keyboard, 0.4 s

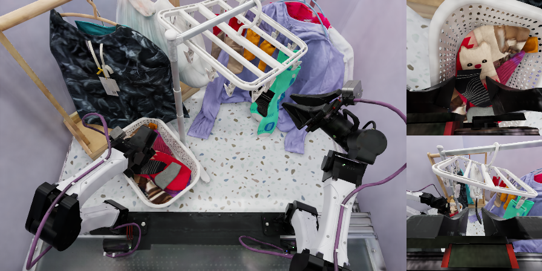R 237 533 403, -71 -22 67, 68 5 73, 33. L -239 893 384, -34 84 43, 67 -10 74, 78. Camera 957, 1 87 49, 100 -1 0

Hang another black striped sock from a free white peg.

L> w2 x26
